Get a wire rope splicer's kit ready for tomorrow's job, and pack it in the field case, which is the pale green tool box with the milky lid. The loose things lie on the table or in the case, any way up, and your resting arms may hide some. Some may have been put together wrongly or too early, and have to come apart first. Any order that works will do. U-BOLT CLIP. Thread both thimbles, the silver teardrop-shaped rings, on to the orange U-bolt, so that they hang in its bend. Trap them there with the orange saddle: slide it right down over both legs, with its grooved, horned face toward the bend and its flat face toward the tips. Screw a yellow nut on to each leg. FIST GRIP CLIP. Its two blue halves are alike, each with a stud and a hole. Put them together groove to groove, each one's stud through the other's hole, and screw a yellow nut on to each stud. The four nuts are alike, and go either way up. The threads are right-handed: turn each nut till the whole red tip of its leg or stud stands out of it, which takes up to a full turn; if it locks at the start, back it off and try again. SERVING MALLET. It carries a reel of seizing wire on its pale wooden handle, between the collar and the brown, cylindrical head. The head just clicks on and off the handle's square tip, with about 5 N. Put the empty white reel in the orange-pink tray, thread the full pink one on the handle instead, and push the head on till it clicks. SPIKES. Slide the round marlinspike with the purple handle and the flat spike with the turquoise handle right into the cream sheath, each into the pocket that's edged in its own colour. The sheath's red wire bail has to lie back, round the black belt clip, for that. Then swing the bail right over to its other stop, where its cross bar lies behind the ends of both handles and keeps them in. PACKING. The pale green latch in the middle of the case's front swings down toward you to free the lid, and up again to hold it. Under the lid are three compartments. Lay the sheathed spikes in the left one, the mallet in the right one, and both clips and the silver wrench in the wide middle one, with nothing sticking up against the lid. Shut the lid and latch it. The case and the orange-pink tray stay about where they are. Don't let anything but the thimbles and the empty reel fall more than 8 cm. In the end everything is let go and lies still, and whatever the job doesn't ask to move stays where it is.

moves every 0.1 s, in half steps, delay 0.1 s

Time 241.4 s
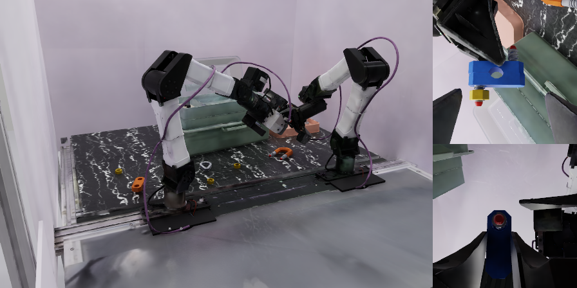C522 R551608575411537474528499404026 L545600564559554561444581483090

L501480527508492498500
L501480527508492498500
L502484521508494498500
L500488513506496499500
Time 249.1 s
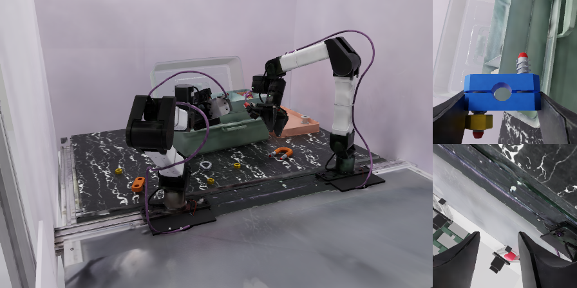C522 R548617554480585452557550566043 L484595562542499591544588481070

R463532511562374506500 L363480528504478427490
R454534520561372508500 L363480545505480436490
R438542528561374508500 L389474550508486451490
R427546534560374511500 L410454548513490464490
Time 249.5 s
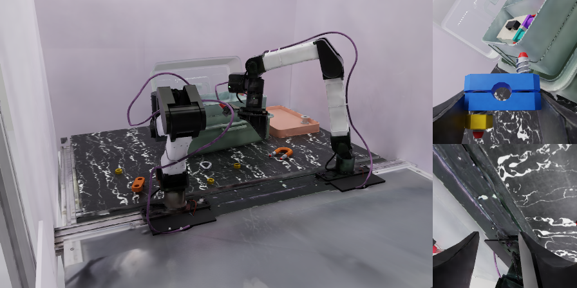C522 R536620551494595468502532595044 L458601568521496598575565487070

R420556540558378510500 L442434535519496481490
R415564545556382511500 L463434524519500490490
R426564548549400508500 L484454513516502496490
R437558547544416506500 L494470506510502497490
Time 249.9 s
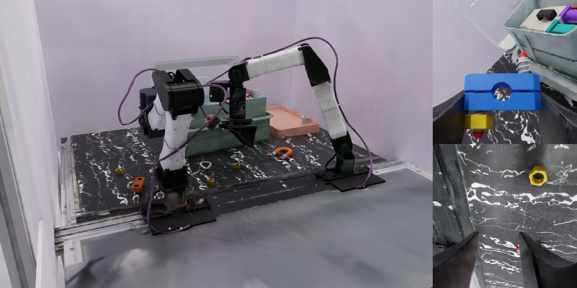C522 R523629551500599486450513586044 L451596573517490598581558492070

R455538544537438505500 L497474504509502500490
R469520539530456505500 L496476502507500501490
R481508533524472503500 L496476502508500502490
R492504527521482500500 L495478503506500503490
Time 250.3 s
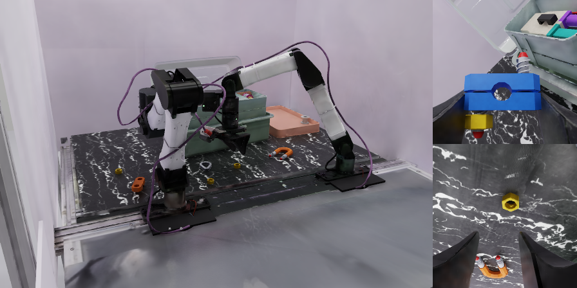C522 R518633553499600493432504574044 L451596573518489598582557492070

R496504522517486498500 L496478502506500503490
R500504521516490496500 L496484500
R500504518516490496500 L497494499
R500502518516492496500
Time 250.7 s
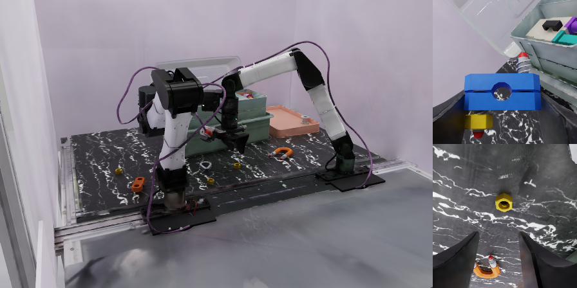C522 R517633554498600495430502571044 L450593574518487597581558493070

R502502517513494495500
R503502514512496496500
R504500512508498498500
R504500507
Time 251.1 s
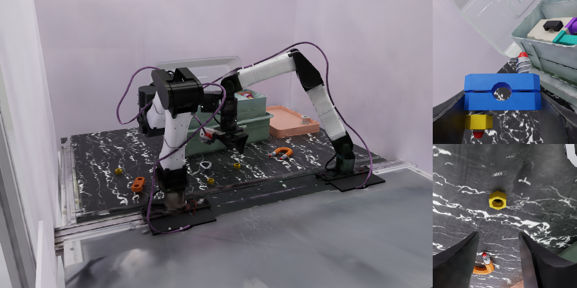C522 R516634556499600501427499569044 L450593574518486597581559493070

hold
hold
R503500496
R503500496
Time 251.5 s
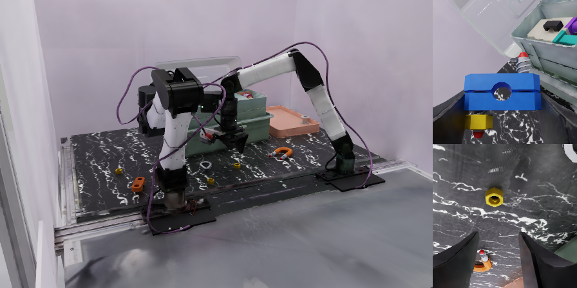C522 R516634556499600502427498568044 L450593574518486597581559493070

R503500496
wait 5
R504524498
R505548497
R509566495
R503568494
R495562496
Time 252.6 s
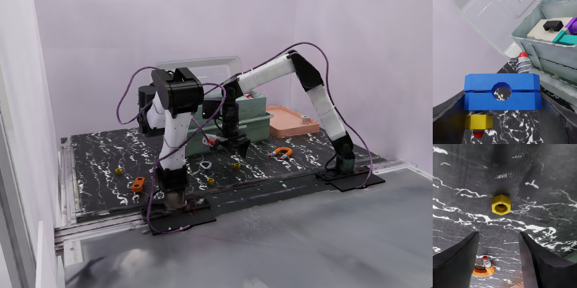C522 R519641556502600502427500568044 L450593574518486597581559493070

R495560498499500503500
R497552499
R500544500498502496500
R494524501500502500500
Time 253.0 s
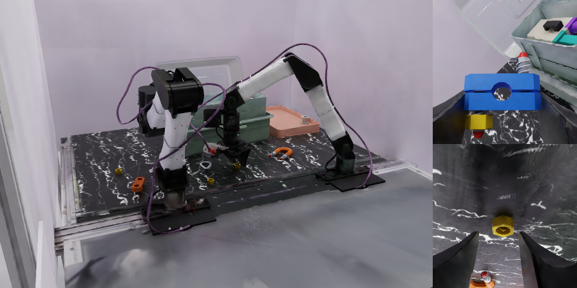C522 R519648555501600502427499568044 L450593574518486597581559493070

R485510501499502503500
R487502500
R489502501
R489502501
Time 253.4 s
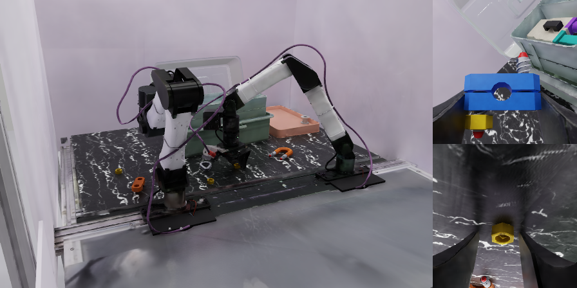C522 R519649555501600502427499568044 L450593574518486597581559493070

R489502501
R489502501
R489502501
R489502501499500503460
R491500500499500503460
R494498501499500503469
R496498500498500501480
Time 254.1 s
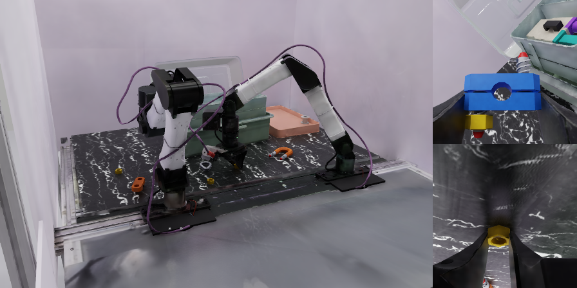C522 R518649556500600502427499568021 L450593574518486597581558493070

R498498501498500501480
R498498501500500500480
hold
hold
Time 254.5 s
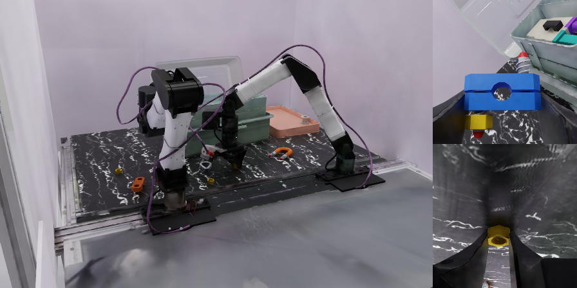C522 R517649555499600501427499568021 L450593574518486597581558493070

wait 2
R492464502500498504490
R485428501498494510490
R482396512496480527490
R488376520494468540490
R497346520492450558490 L537508489497512495490
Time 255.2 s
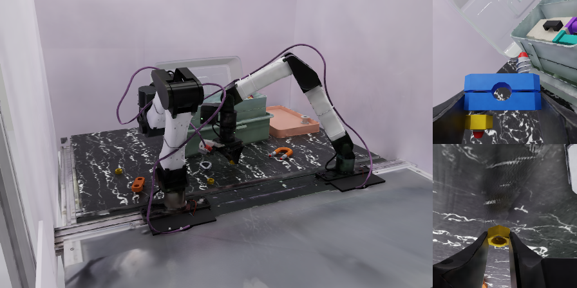C522 R514642555494600500424495565022 L450593574518486597581558493070

R500328518491440573490 L573514479493524490490
R500326509489432578490 L614512467492538486490
R495330498490426580490 L639506460492548481490
R491336496492428579490 L649498457492552481490
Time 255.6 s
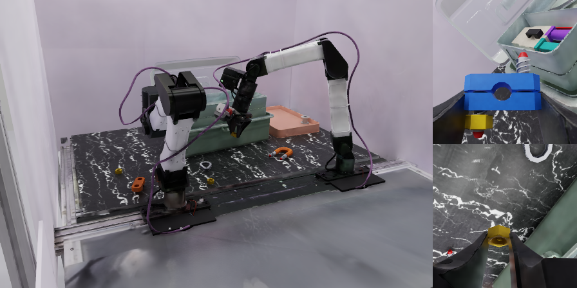C522 R515612560458590489417466544022 L462592569529486595581556483070

R494342494494430578490 L649496457492552481490
R497356495496434573490 L646494459492552481490
R499364494494438569490 L642498461492550481490
R486398487494450557490 L623504467489542483490
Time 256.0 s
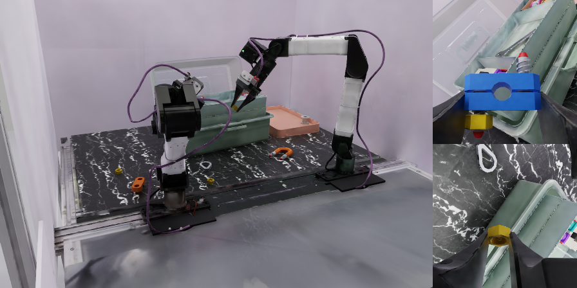C522 R516591563436572473423440524022 L485588563554482582576552462070

R474422480495458546490 L603504472491536487490
R473456467496470531490 L567504485492522489490
R472476465498478522490 L538504495493512490490
R478486475499486514490 L517504502494504494490
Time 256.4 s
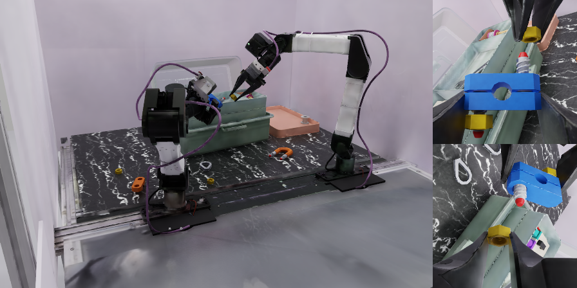C522 R514585563430561462430430516022 L498588558567481572570548447070

R484492479498490510490 L507502505495500496490
R488496482498492508490 L503498505
R490496485499492507490 L503498505
R492496484499492507490 L503498505
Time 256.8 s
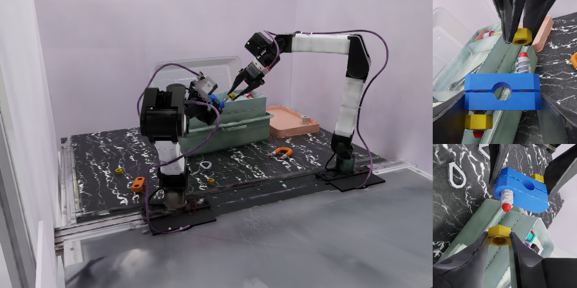C522 R513584562430560462431429515022 L499588558567482572570547446070

R492498484498492505490 L503498505
R494500485498494505490 L503498505
R497502490 L500498504
R500506496 L498498505
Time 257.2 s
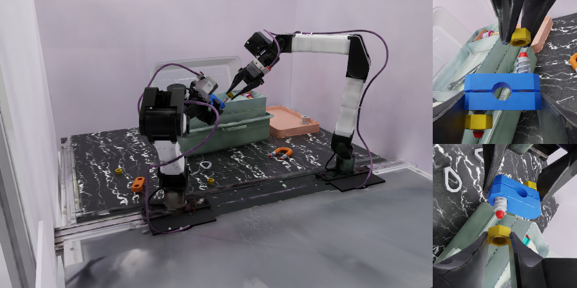C522 R511583560429558459433427513022 L499589558567482572571546446070

R502504499 L499496503
L499494503
L500492500
L500492500
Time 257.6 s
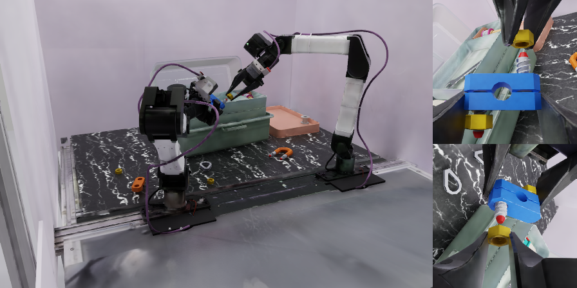C522 R511584560429558459433427513022 L499589559566482573571545446070

L500496500
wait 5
R495508491495496498490
R488518482490492498490
R488522477487492498490
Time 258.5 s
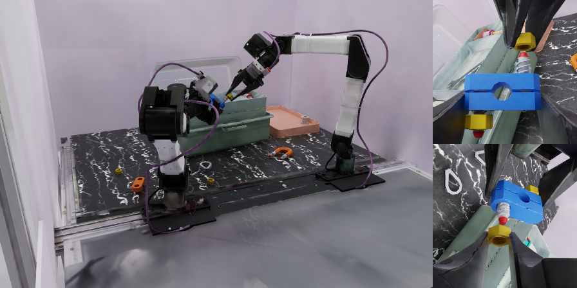C522 R511584560430557458433427513022 L499588559566482573571545446070

R486528478489492497490
R487510493495498498490
R489492508499502503490
R490492507
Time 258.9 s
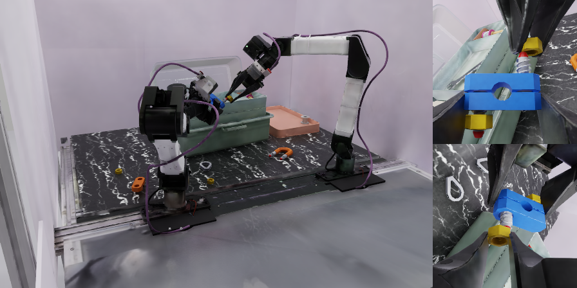C522 R511585558430556455433427513022 L499588559566482573571545446070

R489492506
R489492506
R489492506
R489492506
R489492506
R483506498497500499490
R476520490
R473522487
R473526483
R474530477498496496490 L504498498
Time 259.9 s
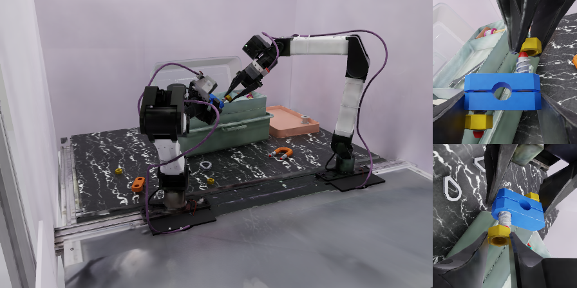C522 R509585559429556457433427516022 L498588560565482574572545448070

R476536472495496496490 L507498496
R485532472487500489490 L505498497
R497520481482508483490 L502502499
R500518479461522469490
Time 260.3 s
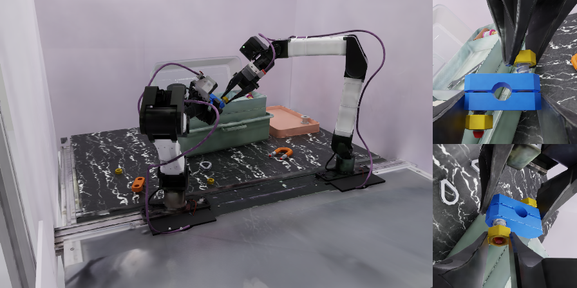C522 R507586557429555457433428518022 L499588559566482573571545447070

R503520476444534455490
R504516482421552440490
R507514487405566428490
R504512486395572422490
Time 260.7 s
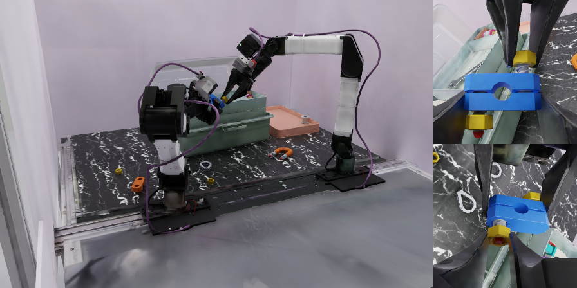C522 R507586558430557456428446545022 L499588559566482573572545447070

R501508486391574422490
R501506486391574422490
R498504488392574424490
R494502489393572426490
